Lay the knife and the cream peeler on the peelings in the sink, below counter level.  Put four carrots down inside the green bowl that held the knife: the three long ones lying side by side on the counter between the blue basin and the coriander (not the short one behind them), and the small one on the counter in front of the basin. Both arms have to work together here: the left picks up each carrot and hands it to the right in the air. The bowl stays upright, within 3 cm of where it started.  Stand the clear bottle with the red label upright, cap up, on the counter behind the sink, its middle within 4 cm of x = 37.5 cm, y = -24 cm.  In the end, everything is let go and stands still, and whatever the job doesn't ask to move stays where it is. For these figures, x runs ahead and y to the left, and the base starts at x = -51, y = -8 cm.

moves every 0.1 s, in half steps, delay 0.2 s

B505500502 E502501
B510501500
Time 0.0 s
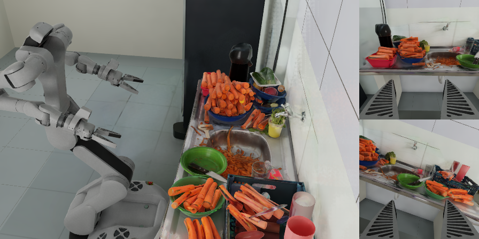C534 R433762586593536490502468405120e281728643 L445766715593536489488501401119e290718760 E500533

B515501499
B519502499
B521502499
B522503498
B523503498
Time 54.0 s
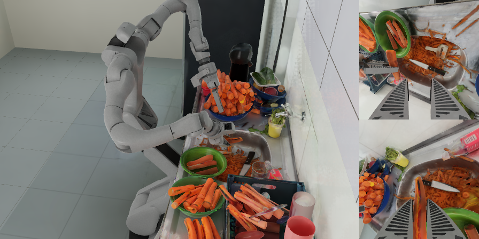C534 R556780604544576547508549413034e446730543 L553761651534581452516545588056e508649762 E500533

R405538426440478503490 L497496505
R427548448454482503490e474482493
R447558467468486502490e478512504 L496504501
R469544487484492499490 L496504501
R479530498492496499490 L496504501
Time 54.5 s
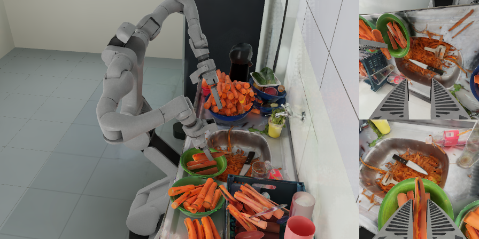C534 R536791588537592515524507403034e439719537 L553759652534581452515545588056e504651767 E500533

R490518502 L496502501
R500506502
hold
R504498499
R504498499
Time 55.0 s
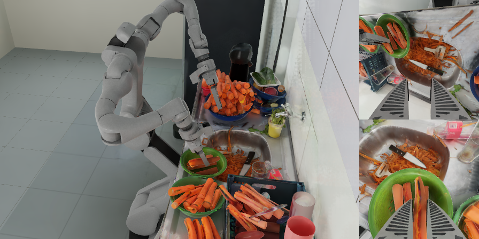C534 R533795588536592513526503403034e437721538 L552759652533581452516545588056e504651767 E500533

R504498499
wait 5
R502510500500498500490
R504518499502496500490
R500532500503492504490
R498540498503490504490
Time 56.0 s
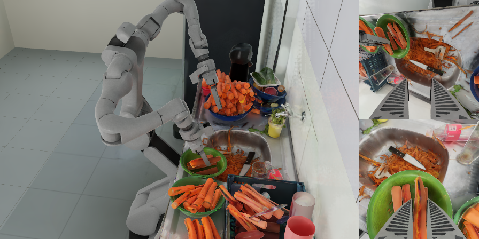C534 R535796587538592513527503404034e437723538 L552759652533581452516545588056e504651767 E500533

R500528500502492502490
R496520503
R496510501500498502514
R494504499500500502510e499486494
R491492498500500502509e498476488
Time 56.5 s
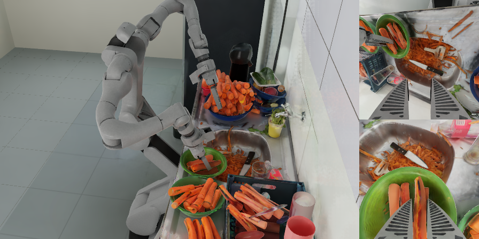C534 R536801587536592516532504405034e437726540 L552759652533581452516545588056e504651767 E500533

R491478496
R497450494500496498500
R499430492497492496500
R537444489491470485508
R577462488489452474508
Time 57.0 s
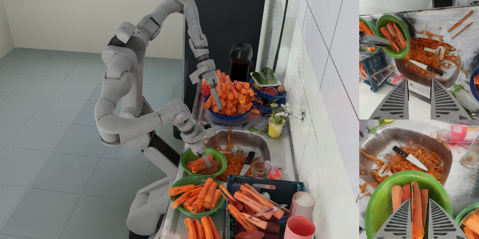C534 R536791587538591518534504406042e437722538 L552759652533581452516545588056e504651767 E500533

R607474494488440470511
R627480495481430465508e510464486
R644480487469418465511e542486494
R655478481457412467508e575512508
R665478477441408476512e620526524
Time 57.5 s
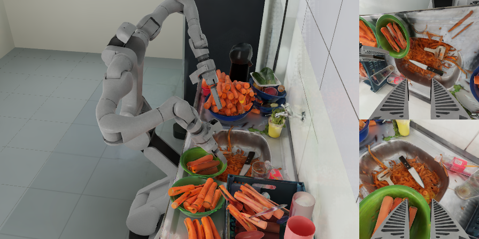C534 R555788585548584524562487423058e442722538 L552759652533581452516545588056e504651767 E500533

R673478476428406483509e656526538
R680474471409408491512e689508554
R683472466396410497509e708486567
R670466464392422502510e703464574
R658458462397436503507e687446577
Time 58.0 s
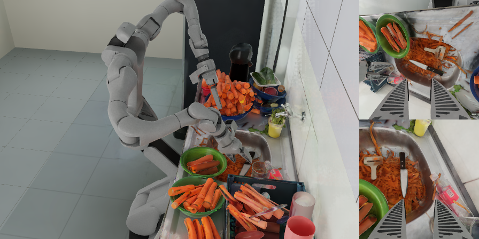C534 R580789582546587518586461468076e460724544 L552759652533581452516545588056e504651767 E500533

R623448473423456500506e637442560
R584440494460478495500e580450534
R535468500487494496500
R512486500
R502498498
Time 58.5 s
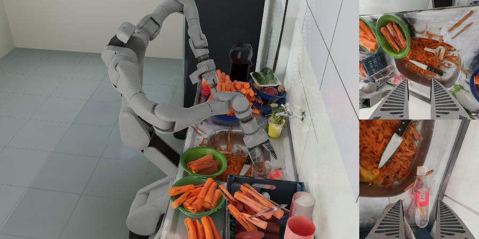C534 R602784577544589486589459517084e485718553 L552759652533581452515545588056e504651767 E500533

hold
R499502496
R499502496
hold
hold
hold
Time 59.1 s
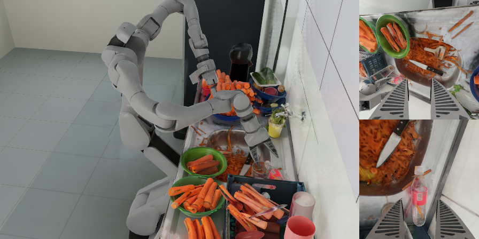C534 R602784577544589486589459517084e486717554 L552759652533581452515545588056e504651767 E500533

hold
R506510499
R510520498
R518540499
R524560500500500502500e516506519
R528570499e519508525
R536556497
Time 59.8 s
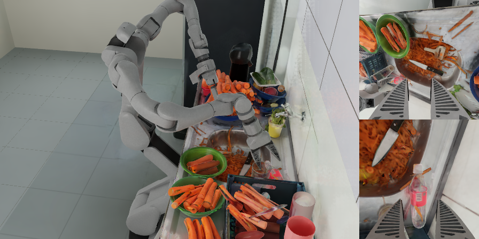C534 R605793576543589485590460516084e488718557 L552759652533581452515545588056e504651767 E500533

R529552501
R519552503502500502500
R511536506
R505526507
R501516506
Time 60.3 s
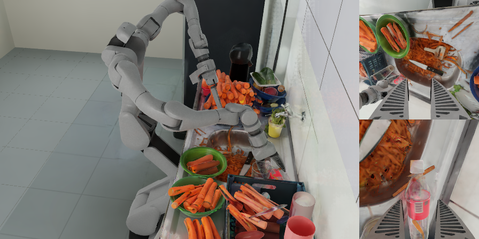C534 R612803574543589485590459515084e492721562 L552759652533581452515545588056e504651767 E500533

R497510507
R497506507502498502460
R497504507502498500460
R499502504502498500460
R499502504500500500460
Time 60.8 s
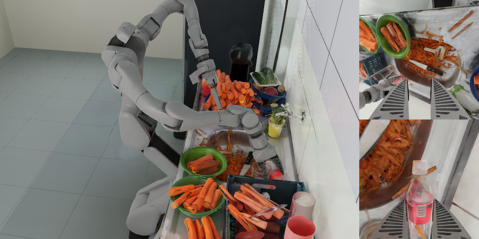C534 R613805574543589486590459516055e492722563 L552759652533581452515545588056e504651767 E500533

R499496508502500500460
R500490512504500499460
R500476524511504496490
R504462534515506495490
R510450541528516487490e484496479
